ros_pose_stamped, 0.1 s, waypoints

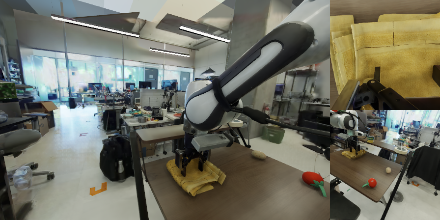R 710 200 18, -1 -1 -100, 0 100 -1, 77. Camera 361 478 340, 90 -39 -18, -40 -92 3
pose: {position: {x: 0.7100, y: 0.2002, z: 0.0183}, orientation: {x: 0.001, y: -1.000, z: 0.003, w: 0.004}}
gripper: {position: 0.0774}

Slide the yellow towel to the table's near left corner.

pose: {position: {x: 0.7187, y: 0.2483, z: 0.0002}, orientation: {x: -0.018, y: -1.000, z: 0.002, w: 0.002}}
